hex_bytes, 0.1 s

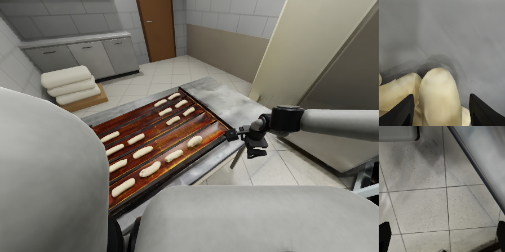R 250 446 297, 2 100 3, 1 -3 100, 89. L -547 527 19, 0 100 0, 100 0 -1, 46. Base. Camera 568, 0 72 69, 100 0 0

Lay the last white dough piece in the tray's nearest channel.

8008008008008008000268008008008038037F9AE9800800800
